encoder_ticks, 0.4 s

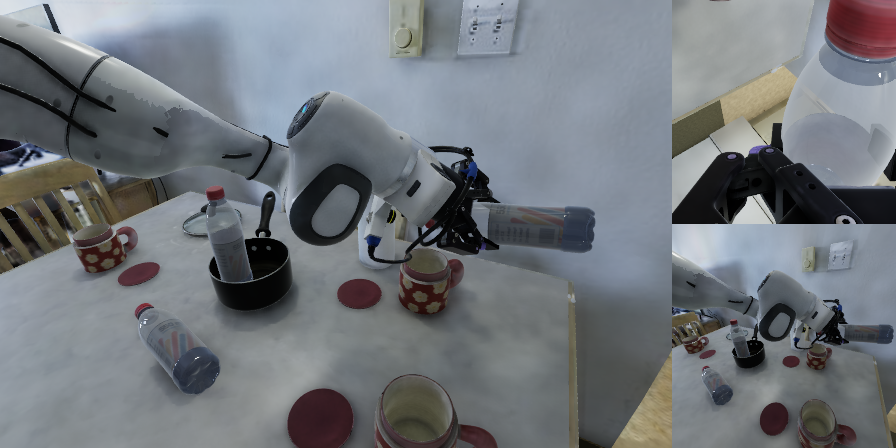R joints 8 68 -45 -76 50 177 52, 794 -422 183, 56 -59 -58, 76 8 64, 64. Camera 283 -453 452, 74 47 -48, 50 -86 -7
2137,2819,1539,1185,2620,4063,2637,64

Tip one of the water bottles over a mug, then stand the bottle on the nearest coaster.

2100,2593,1557,1170,2666,3674,2787,24
